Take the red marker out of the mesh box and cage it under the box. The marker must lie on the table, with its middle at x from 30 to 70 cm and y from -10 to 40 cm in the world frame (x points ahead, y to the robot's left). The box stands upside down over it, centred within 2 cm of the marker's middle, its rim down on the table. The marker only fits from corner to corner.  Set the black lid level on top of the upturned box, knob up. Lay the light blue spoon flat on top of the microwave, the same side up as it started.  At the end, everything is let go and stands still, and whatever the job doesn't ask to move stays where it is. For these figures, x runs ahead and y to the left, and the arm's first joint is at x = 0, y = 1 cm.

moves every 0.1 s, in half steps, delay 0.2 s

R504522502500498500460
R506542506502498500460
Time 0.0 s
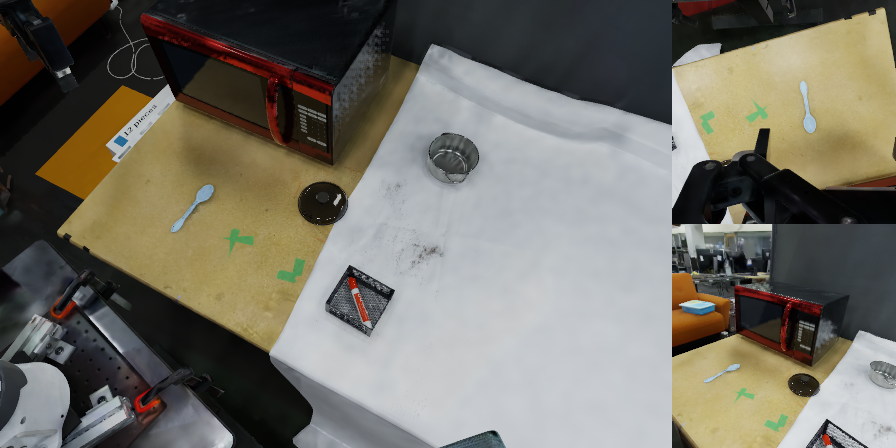C563 R401616366496599486427507568088e367526264

R514594512504494500460
R520636518506492498465
R524670520508488498475
R526684522508486498485
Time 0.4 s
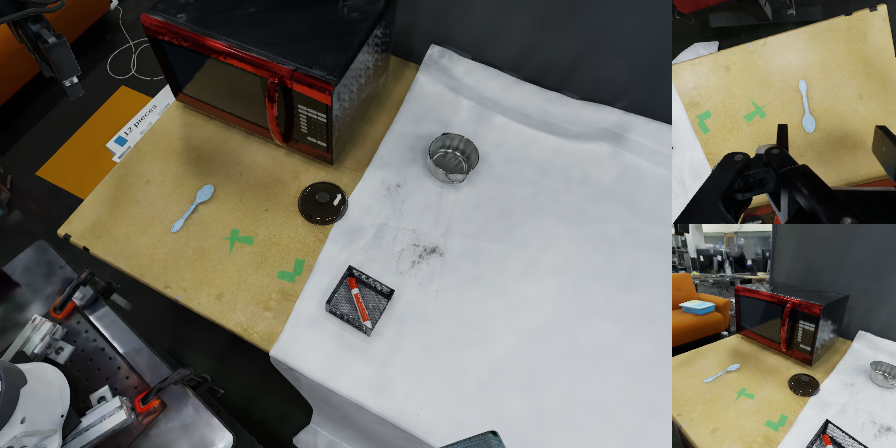C563 R402625367496599488427505568054e369526267

R528686522508484496495
R530684524508484496500
R530682524508486498500
R530682526508486498500
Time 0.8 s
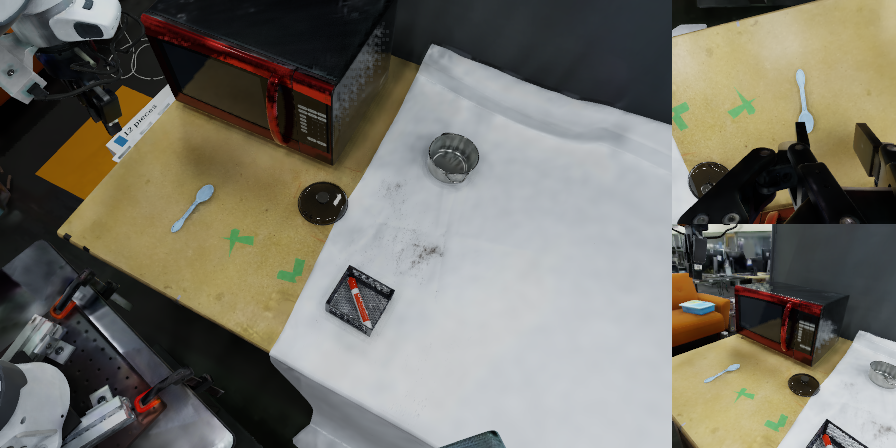C563 R406652370498600492423503564039e376527277

R532684528508486498500
R534684528508488498500
R534686530508490500500
R534688532508490500500
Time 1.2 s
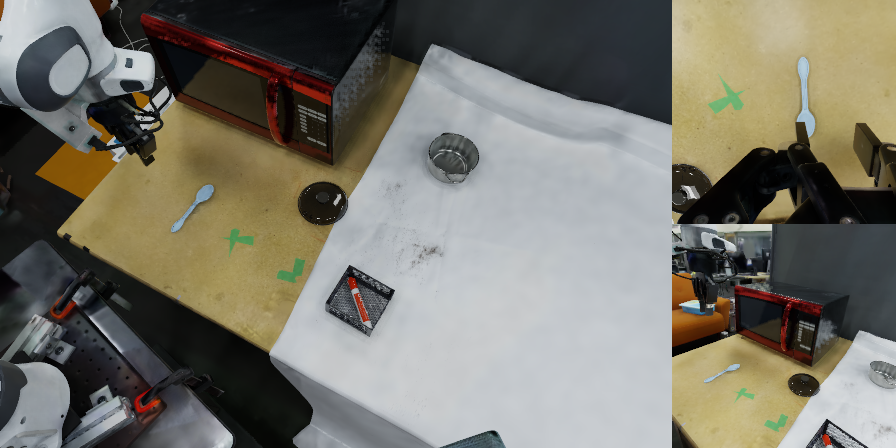C563 R410682373500600496418502558039e389534295

R528680534508492500500
R524674534506494498500
R516644530
R510618528
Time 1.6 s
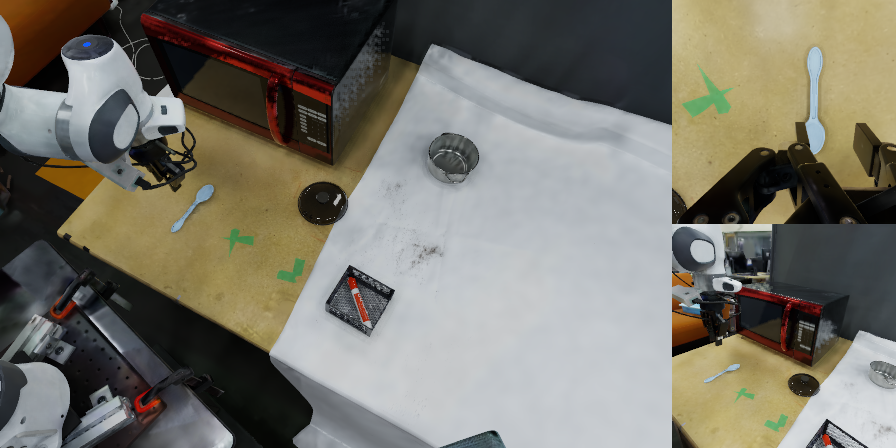C563 R413704374499600499416499554039e399545310

R508576526
R510544524
R512518520
R512504516
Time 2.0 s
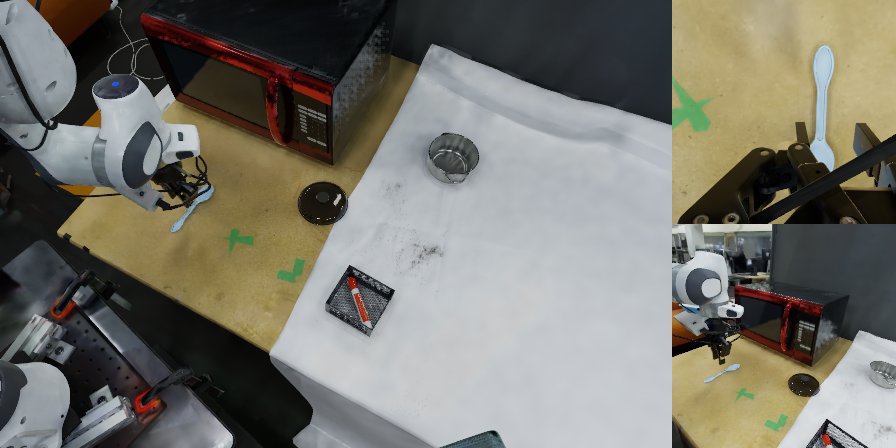C563 R412720375498600499416499554039e403556320

R512498512
R510498510
R510498508
R508498508
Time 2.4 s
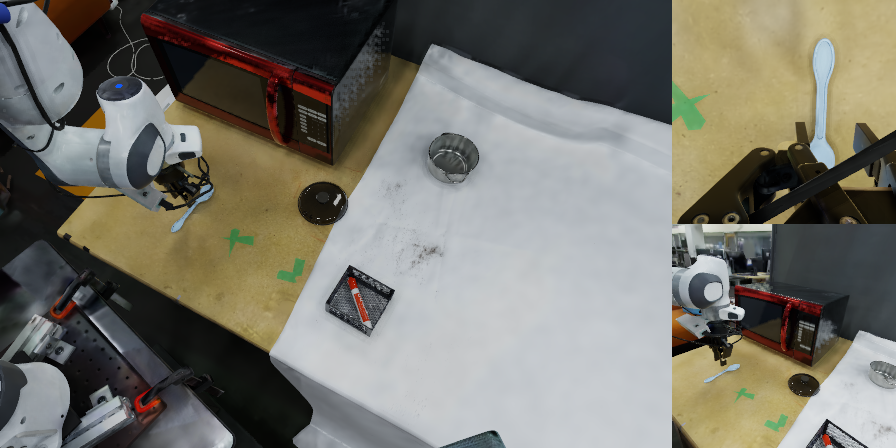C563 R413720376499600499416499554039e403558322

R506498506
R504500504
hold
hold
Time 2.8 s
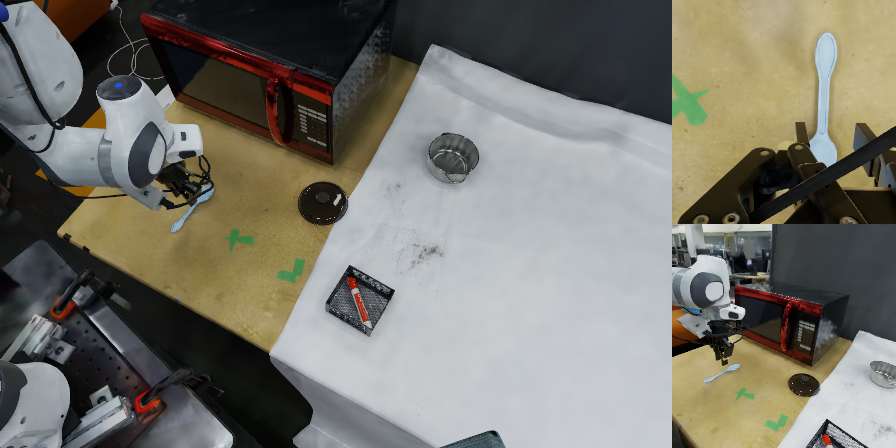C563 R414720377500600500416500554039e403558322

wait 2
R500510500
R498522500
R496544500
R494564500
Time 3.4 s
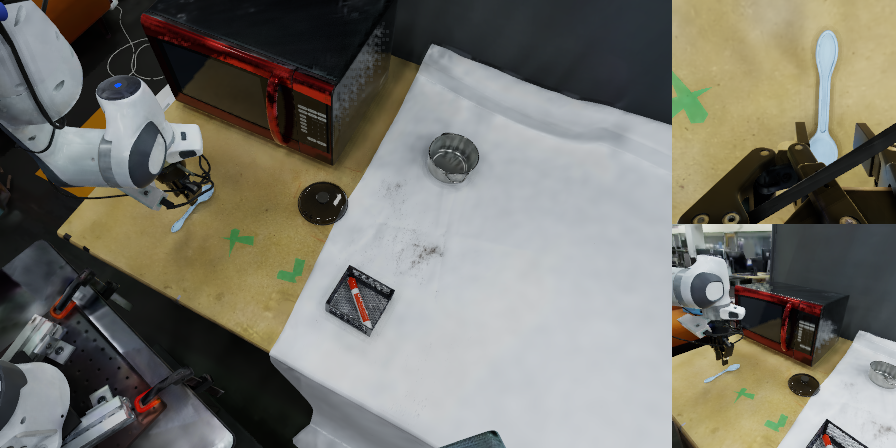C563 R414721377500600500416500554039e403560323

R494570502
R496570504
R500556506
R502544506
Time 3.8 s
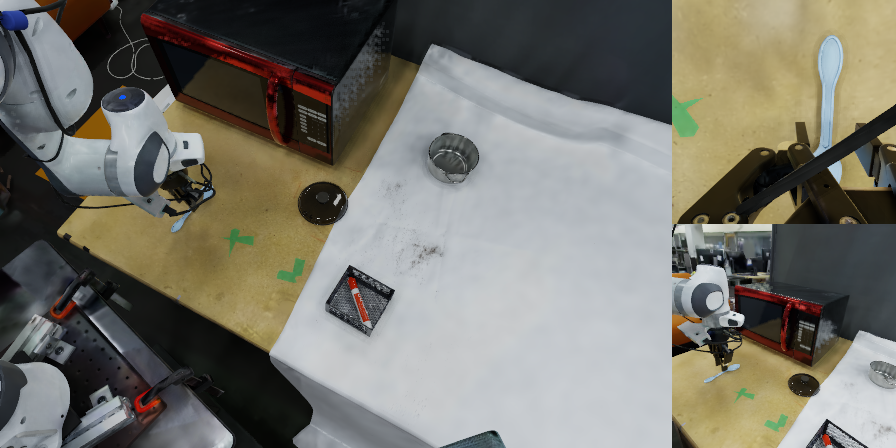C563 R413729376500600500416500554039e403564326

R504526506
R502512506
R502504504
hold
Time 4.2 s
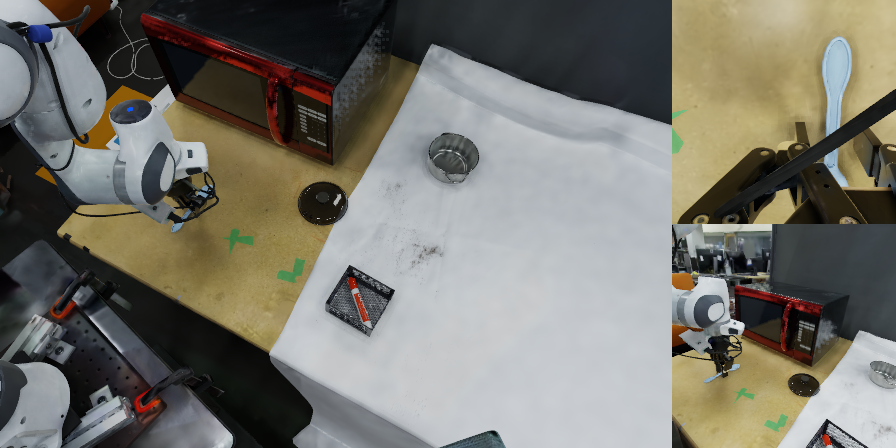C563 R413734377500600500416500554039e403569329

hold
hold
R500500500500500500460
R500500500500500500460
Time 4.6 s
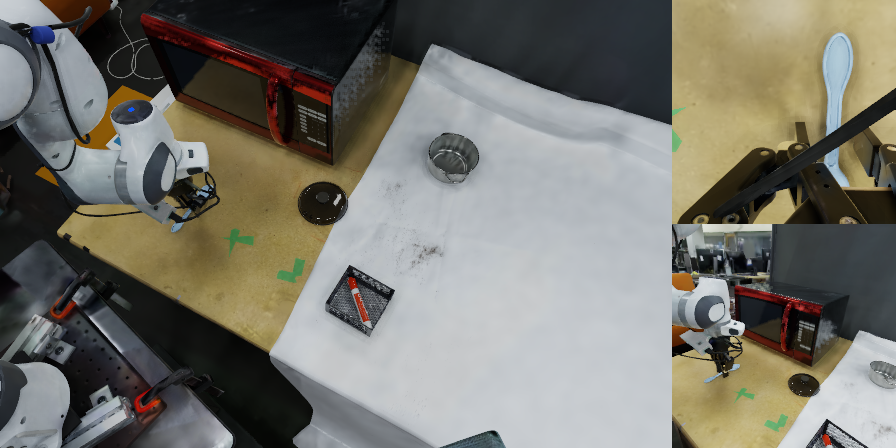C563 R414734377500600500416500554039e403570330

R500498500500500500463
R500498500500500500473
R500496500500500500484
R500496500500500500488
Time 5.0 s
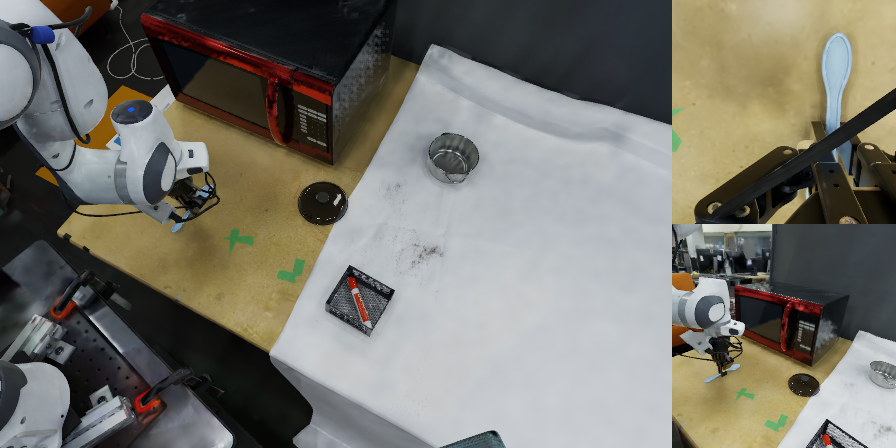C563 R414734377500600500416500554011e403569329

R498486494500500500488
R496476488500500500488
R496438486
R496402484
R508360494500514500490
R518330500498528502490
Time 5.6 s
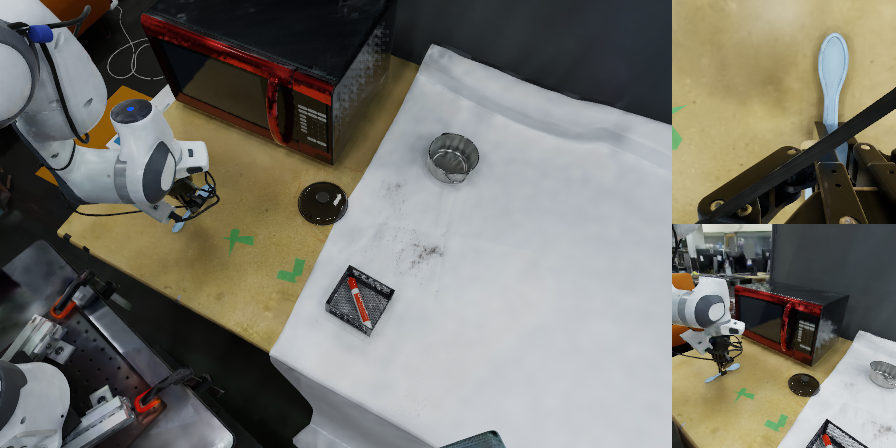C563 R414731378501600501416500554011e403566327

R532314510496544504490
R542306513494554504490
R544310517494560504490
R542314519494562506490
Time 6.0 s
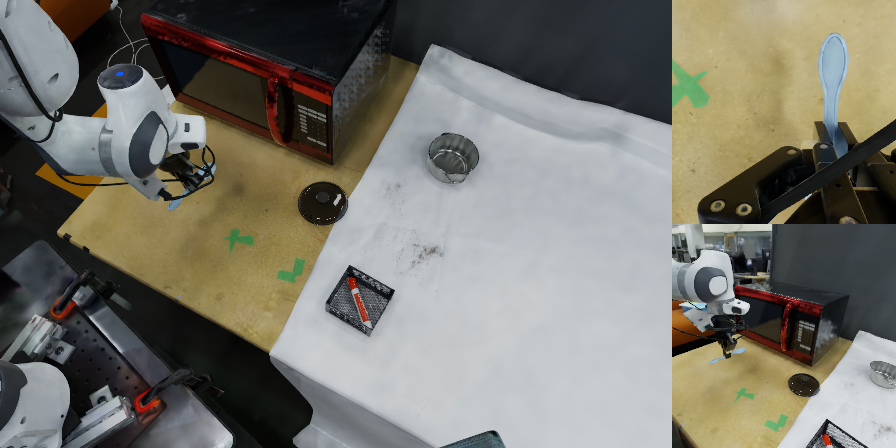C563 R420710384502600503426500568011e401553318

R540320527496564506490
R540326531496564506490
R542334537498564508490
R547342541498564508490
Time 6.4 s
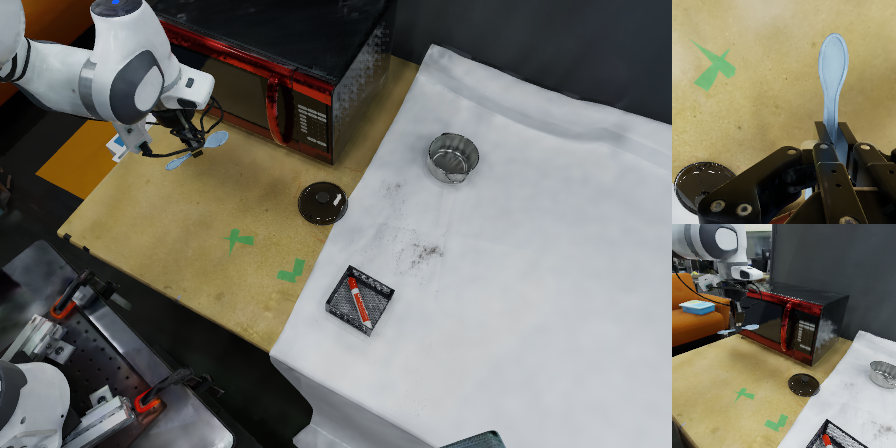C563 R430681391503600502455500589011e396541306

R557360551500562508490
R565376563500562508490
R575402579504560508490
R583422595506558508490
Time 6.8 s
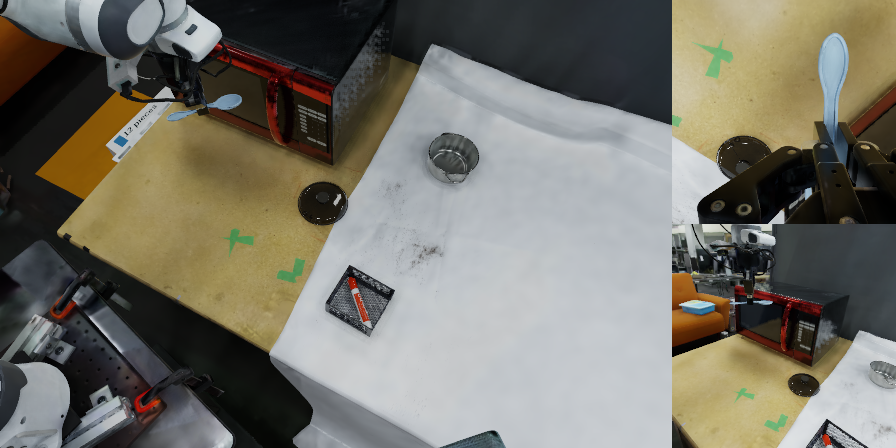C563 R440659400504600503485497599011e395539303

R591448613508556508490
R598468627508556510490
R604480637510554510490
R606486645510554510490
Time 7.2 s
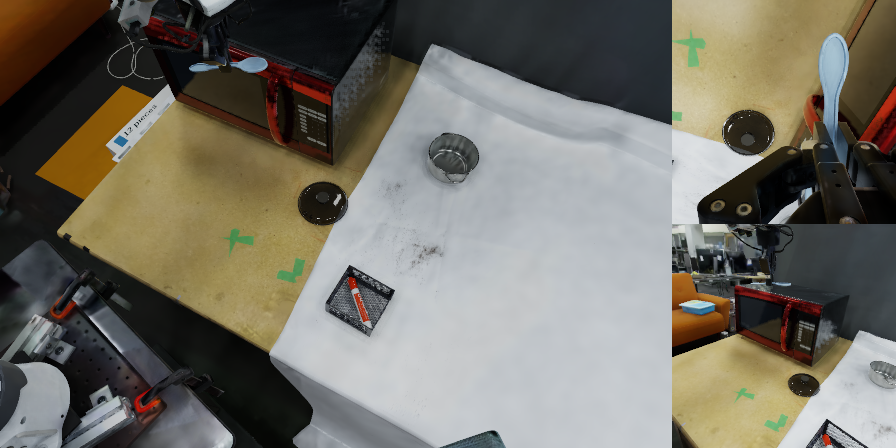C563 R453648412507599508511492599011e398543307

R598496637510548508490
R586506629508542508490
R559532599506530508490
R537554576504520510490
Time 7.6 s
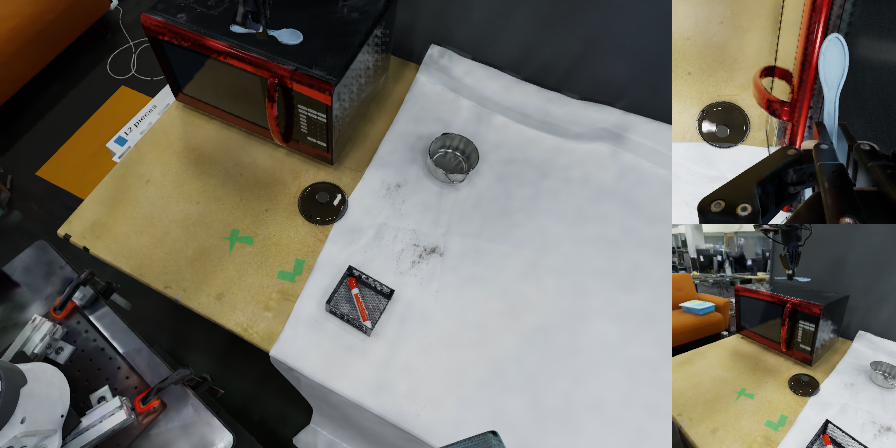C563 R471646431510599512538485591011e406558319

R517568550502510510490
R504570532500504510490
R496556518500502508490
R492542512500500508490
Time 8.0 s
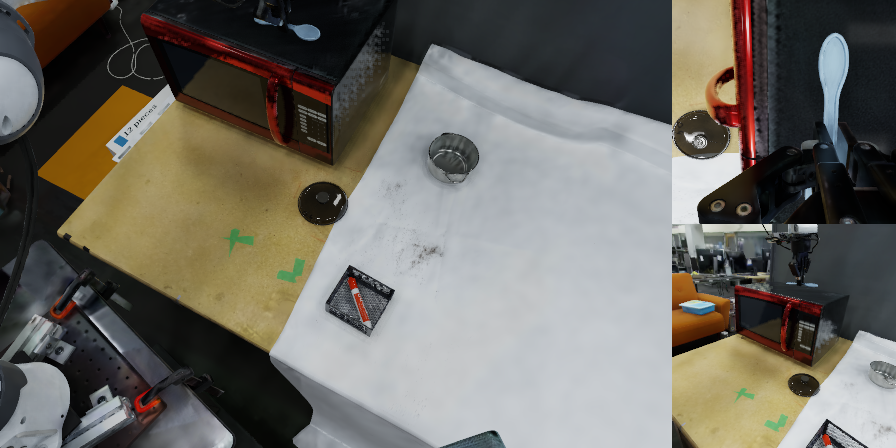C563 R476654438510599513544484588011e410569326

R492526510502500508490
R494518510504500506490
R494510510504500506490
R494506508504500506490
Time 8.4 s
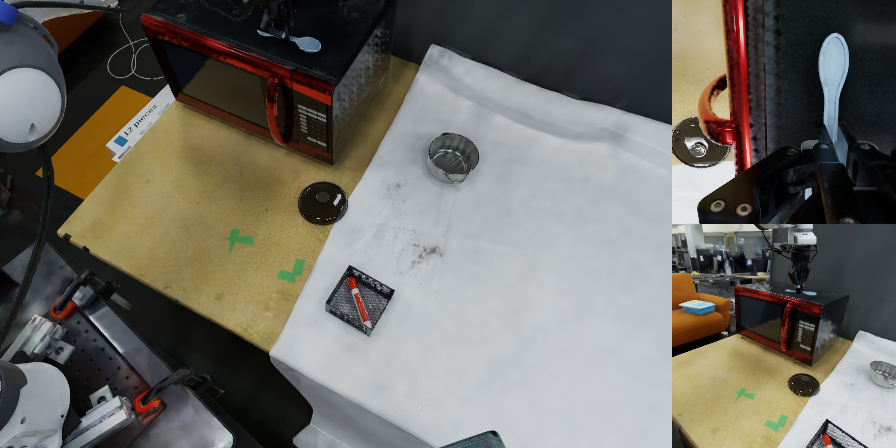C563 R475660438510599511544485588011e411573328

R494502506504500508490
R494500506504500508490
R494500506504500508490
R494502506502500506490
R496502504
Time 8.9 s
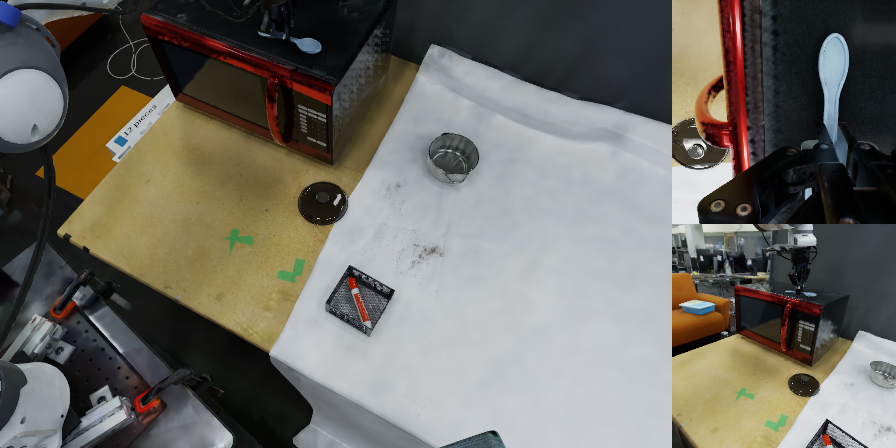C563 R475661439509599512545485588011e411574328

R496502502
hold
hold
hold
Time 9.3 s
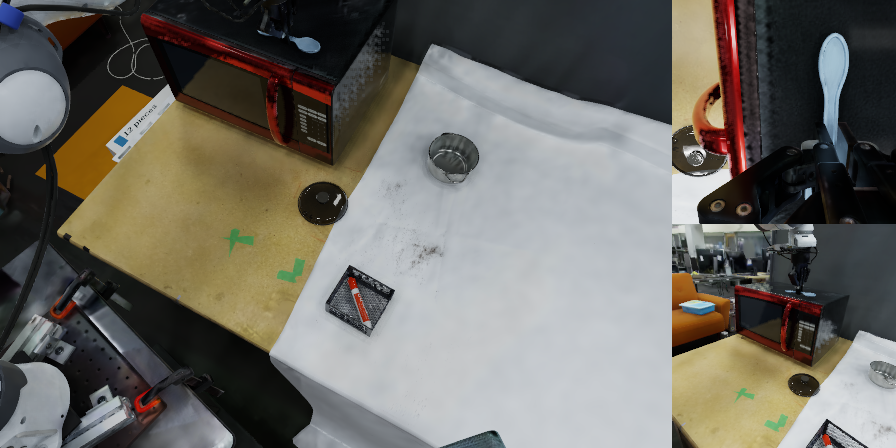C563 R475661440508599513546485588011e411574328

R498498496
R498498496
R498500496
hold
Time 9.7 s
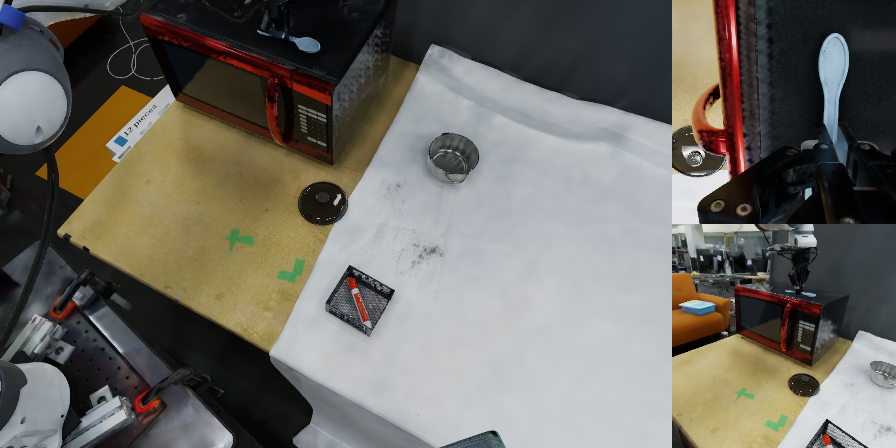C563 R475661440507599513545485588011e411574328

hold
hold
hold
R500500500500500500519
R500500500500500500519
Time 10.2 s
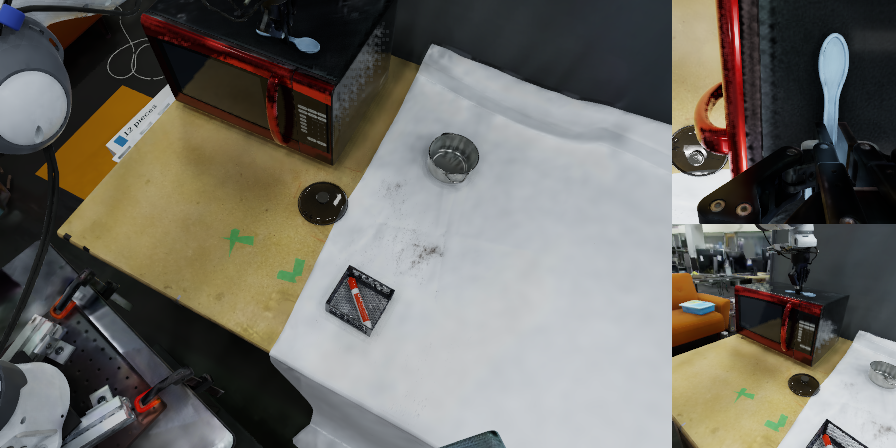C563 R475661439507599513545486588011e411574328

R500498498500500500519
R498496496500500500510
R496474490
R492454484
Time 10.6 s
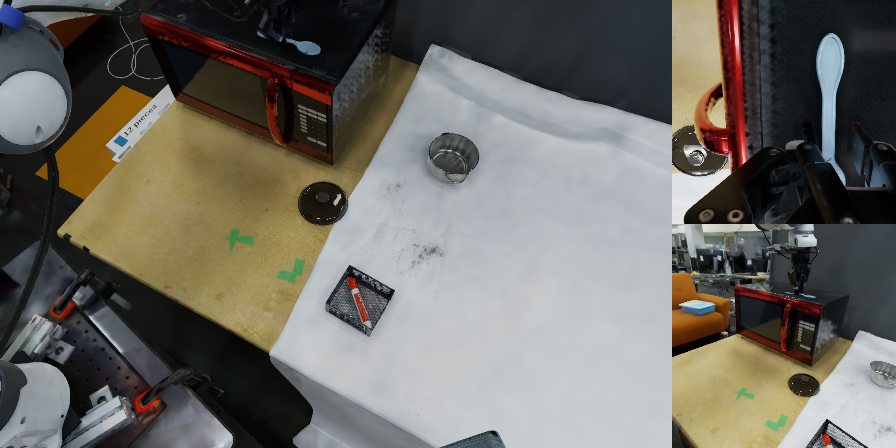C563 R475661439507599513545486588030e411574328

R494422476500496500500
R496396466500490500500
R507406428498470500500
R519428390496450500500
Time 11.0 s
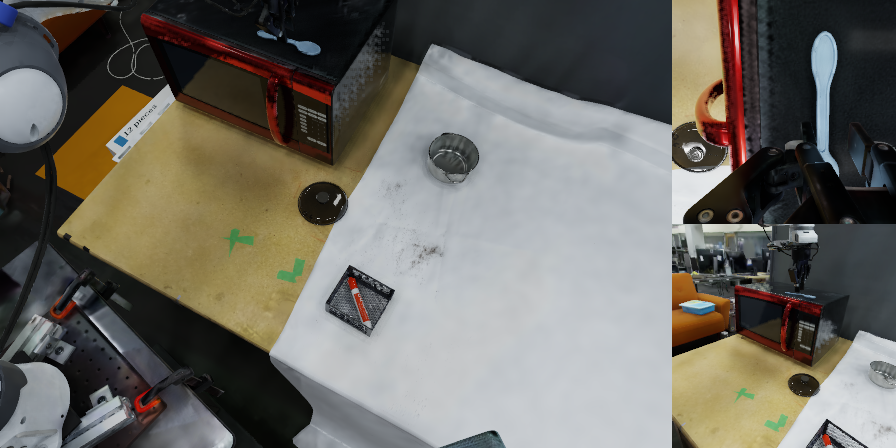C563 R475654439508599513543485589030e411571326

R530460352494434500500
R532480330492424500500
R526488326496418500500
R520490328498414498500
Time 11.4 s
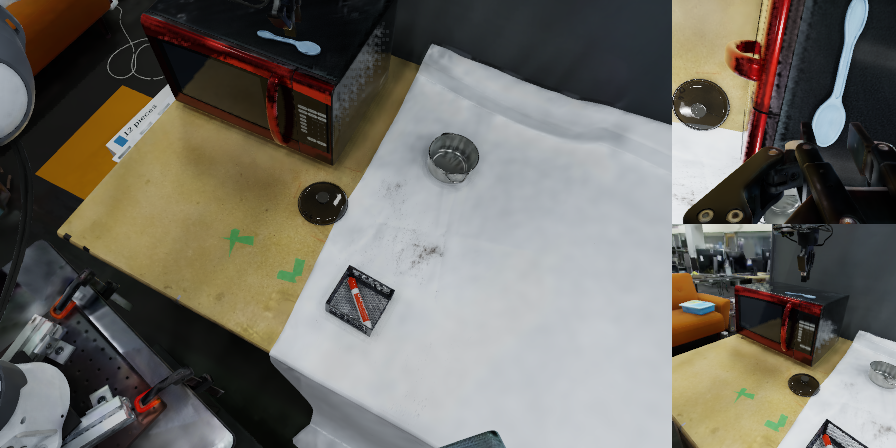C563 R483646424506599511516488598030e412561319

R514498334498412498500
R512506338500414496500
R510524344500414496500
R512542348500416496500
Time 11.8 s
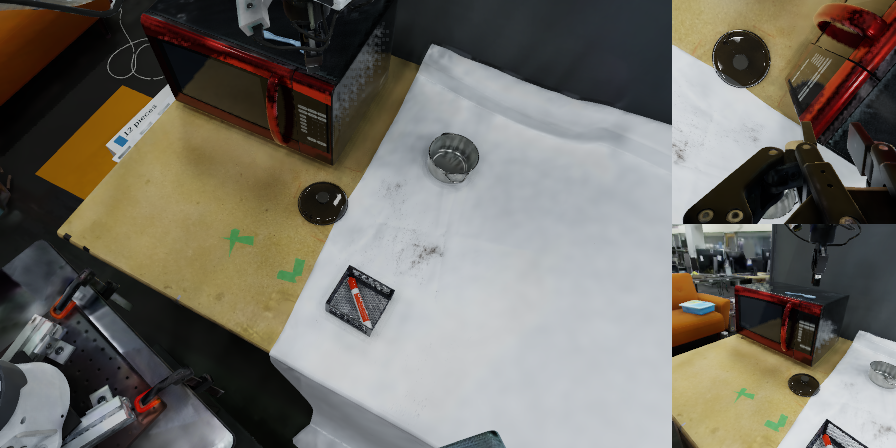C563 R491646400501600509474491596030e414551307

R514564352500418494500
R516580356502418494500
R518592360502418494500
R520598362502418492500
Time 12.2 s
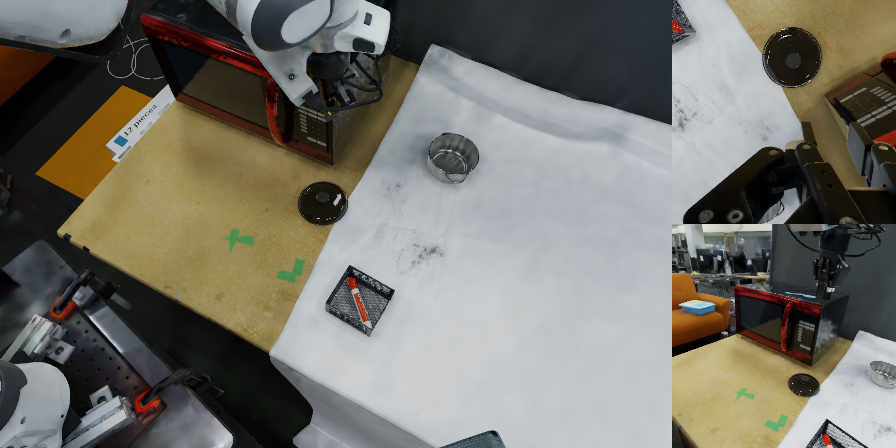C563 R497655377497600507437493578030e417546297

R522598364500420492500
R526600368500420490500
R530602370500418490500
R534606374500418490500
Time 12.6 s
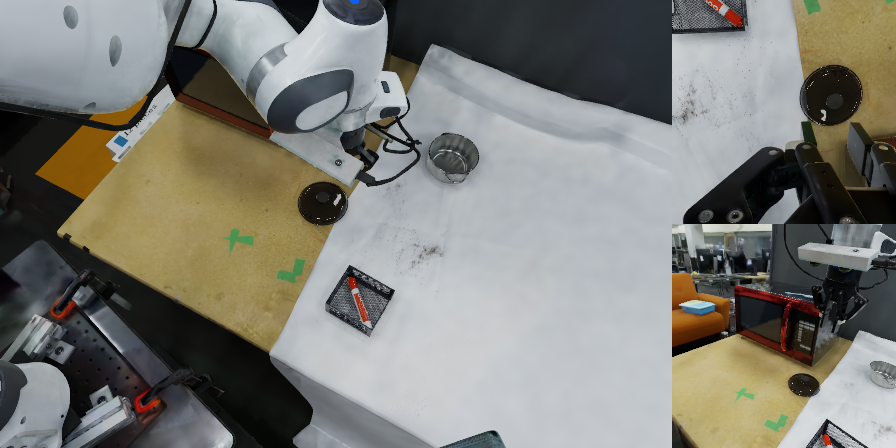C563 R503672352495600504410494543030e422547291

R536608376500418490500
R538608378500418490500
R539608386500420490500
R539608392500422490500
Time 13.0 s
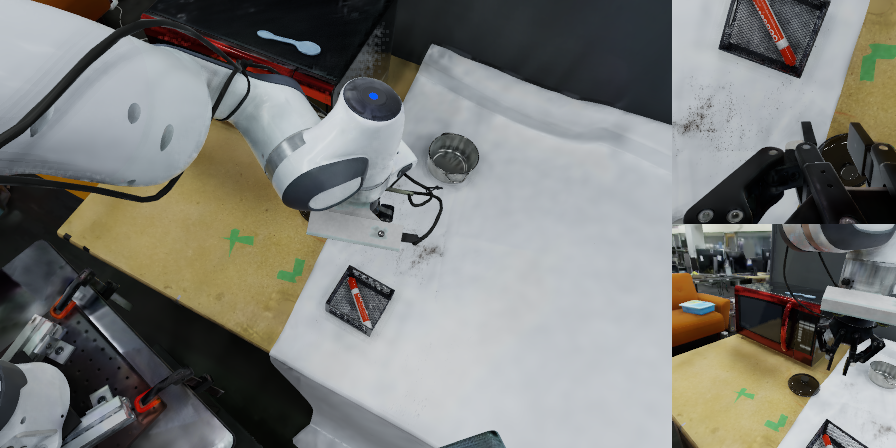C563 R509689331496600500400496505030e430551285

R529610426502438492500
R519612456504454492500
R510598492506472494500
R508584516506482494500
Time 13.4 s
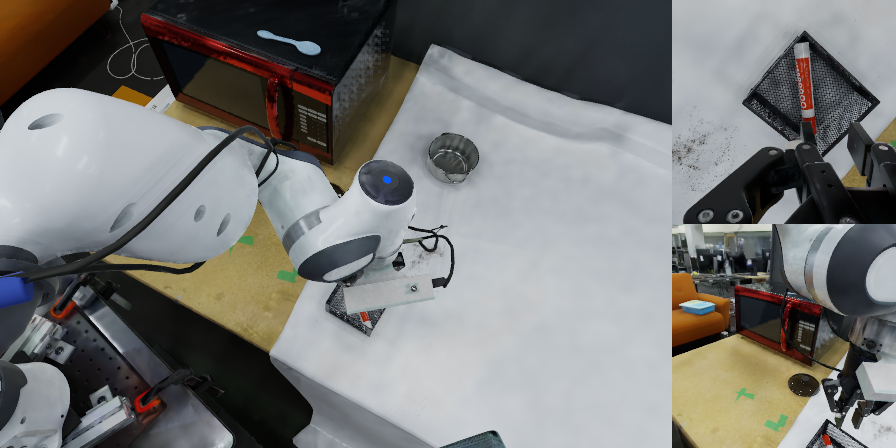C563 R513703315497600498402496479030e437558281

R510554524506490494500
R514530526504492492500
R514510524504494492500
R514500522504494492500
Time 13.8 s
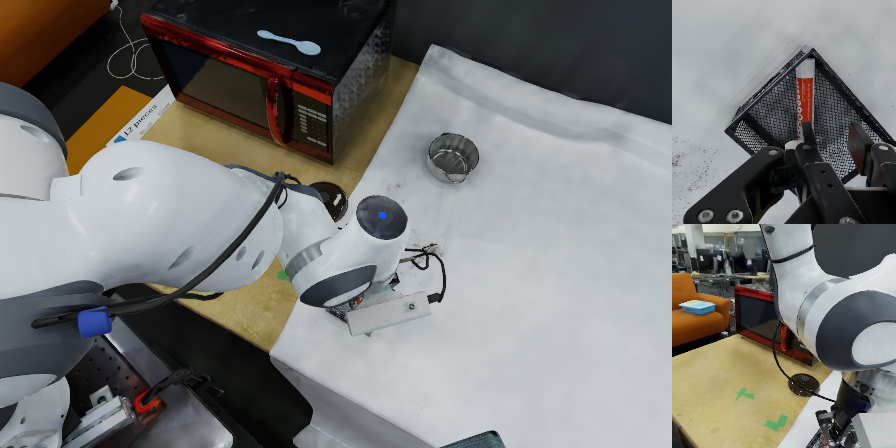C563 R512715315496600499404496473030e442565280

R512496520504494492500
R510496520504494492500
R508496520504496492500
R506496518504496494500
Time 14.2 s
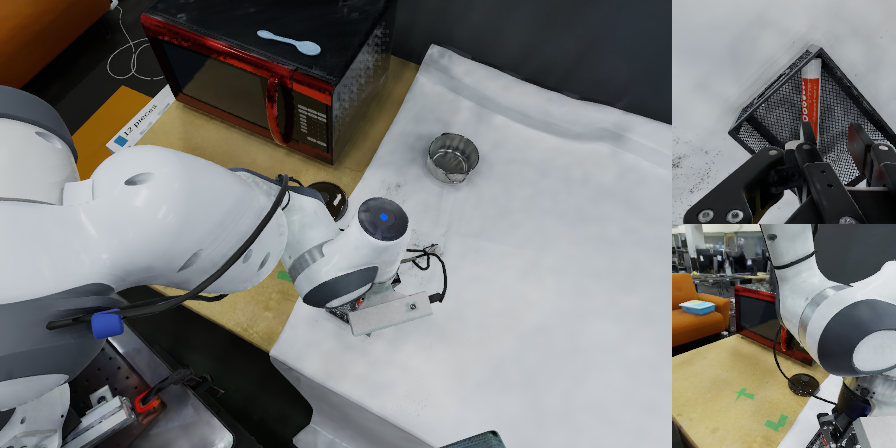C563 R513715315496600499404496473030e443566280

R502498516502496494500
R498498512
R498500506
R496500500
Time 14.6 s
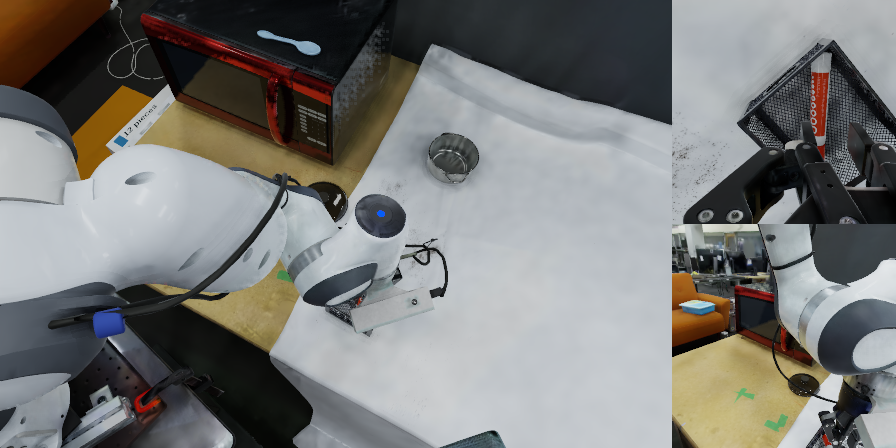C563 R515715317500600500405500470030e443566281

R494500498
R494498496
R496498496
R498496498
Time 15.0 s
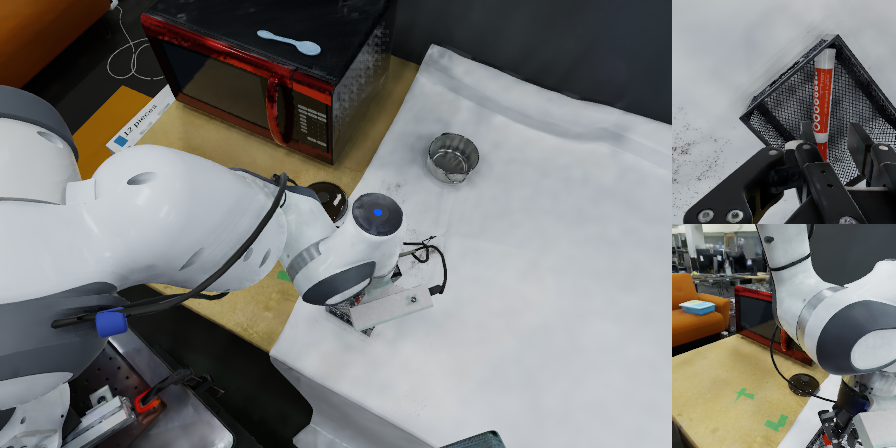C563 R514715318500600500404500470030e443566281

R500496498
R500496498
R500496498
R500496498
R498504498
R498512500
R496532502
R496552502
R498572504
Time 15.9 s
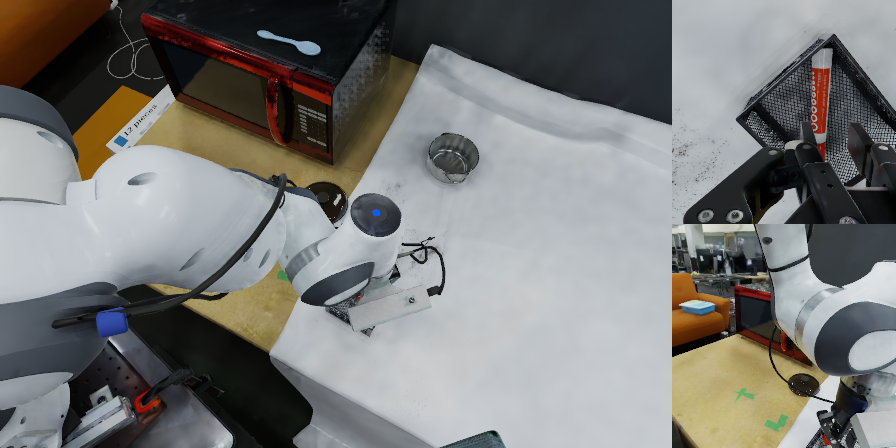C563 R514716318500600500404500471030e443567281

R502584502
R508582502
R516576502
R520560504
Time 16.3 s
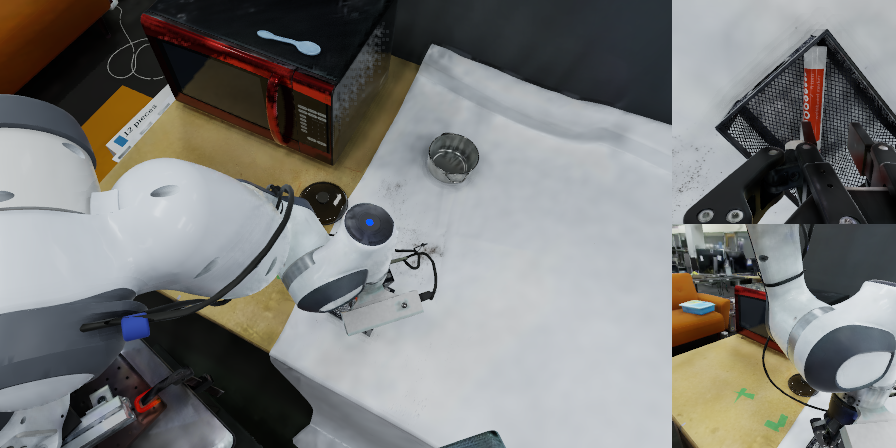C563 R511724317499600501404499471030e445571281

R520548506
R520534506
R516526504
R514522502
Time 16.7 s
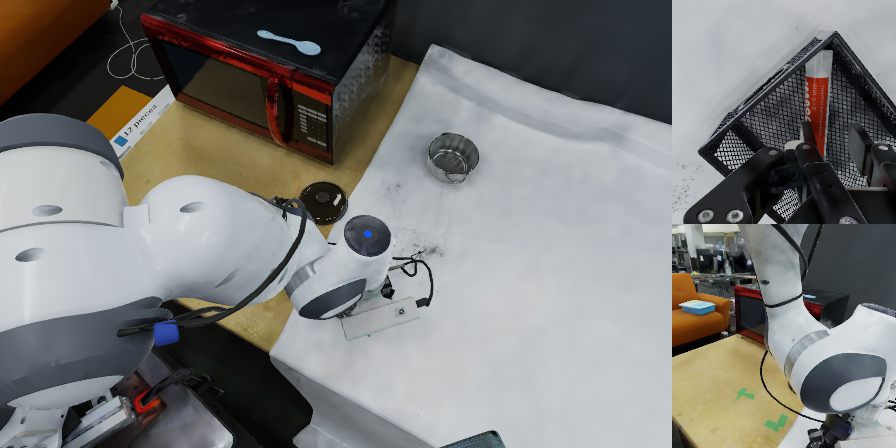C563 R512730318499600501404500471030e447575282

R514520502
R514518500
R514518500
R512516502498500500469
